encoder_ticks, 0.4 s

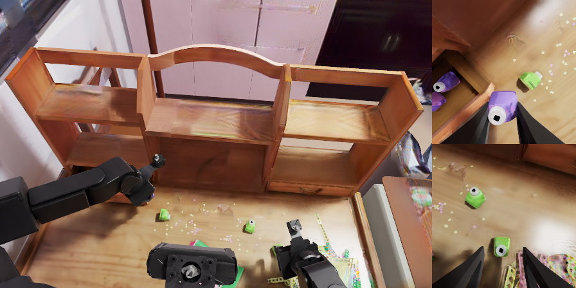R joints -14 57 67 -130 -44 -47 33, 297 -206 63, 63 24 -74, 36 -93 0, 45. L joints 52 -50 -75 108 64 15 -68, 404 194 95, 21 -17 -96, -67 -74 -1, 29. Camera 1 -25 859, 62 3 -78, 8 -100 2
1891,2701,2809,574,1548,1513,2426,45,2639,1480,1195,3279,2771,2217,1277,29

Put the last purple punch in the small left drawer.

1894,2697,2809,572,1550,1514,2424,47,2607,1408,1228,3272,2809,2270,1309,18
